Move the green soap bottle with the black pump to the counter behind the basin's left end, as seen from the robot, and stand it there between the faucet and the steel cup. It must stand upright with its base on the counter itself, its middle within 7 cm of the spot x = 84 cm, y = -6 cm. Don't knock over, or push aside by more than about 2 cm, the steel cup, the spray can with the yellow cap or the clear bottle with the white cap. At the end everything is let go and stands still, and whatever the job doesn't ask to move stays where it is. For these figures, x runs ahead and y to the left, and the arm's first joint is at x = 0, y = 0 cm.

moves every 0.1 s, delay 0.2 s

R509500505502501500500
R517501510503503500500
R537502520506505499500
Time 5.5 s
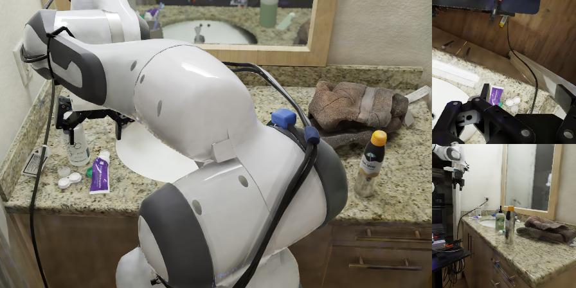C542 R438666436483598495409482463088e507595334

R554503529510508498500
R571505535514510498500
R581507537516511498500
R587509534518511498500
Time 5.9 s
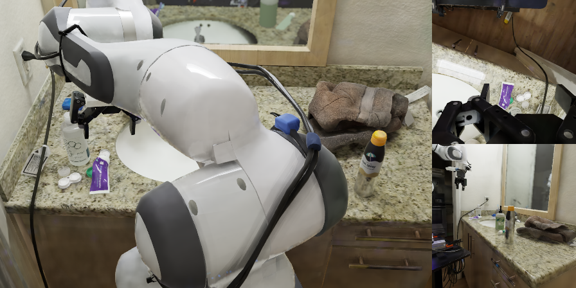C542 R447666442484599499406485468088e506595332

R589511531518511498500
R590513527519511497500
R590514524519511497500
R590516519519511497500
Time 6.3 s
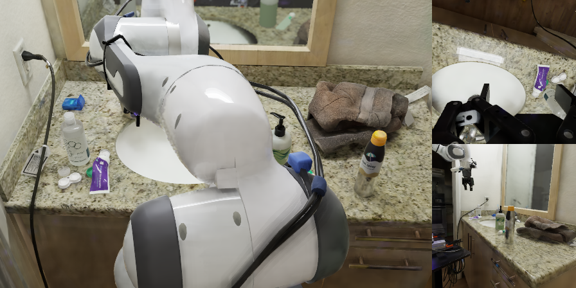C542 R472668454487598515403490479088e504599326

R589517516519511496500
R589519511518512496500
R589520508518512496500
R584520503517511496500
